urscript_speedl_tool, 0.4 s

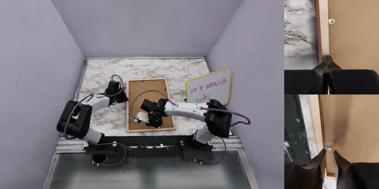R 92 806 222, -20 97 -15, -3 15 99, 17. L -111 814 425, 38 75 54, 88 -48 5, 0. Camera 853, 0 87 49, 100 0 0

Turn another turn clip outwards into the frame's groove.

speedl(in_tool([0.000, 0.001, 0.001, 0.00, -0.01, 0.00]), a=5) # right
rq_move(208) # right
speedl(in_tool([0.000, 0.001, 0.001, 0.00, 0.00, 0.00]), a=5) # left
rq_move(255) # left
